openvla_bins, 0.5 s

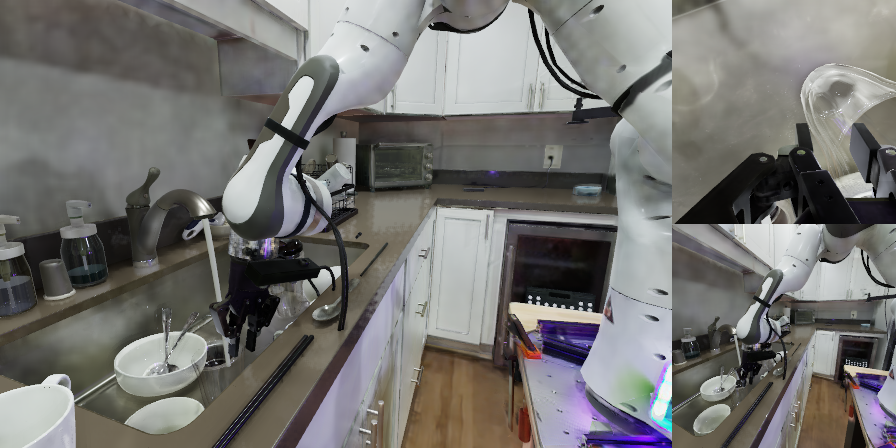R -170 221 627, -14 99 9, -64 -2 -77, 32. Camera 278, 0 -97 -23

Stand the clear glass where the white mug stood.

128 129 128 128 128 128 0
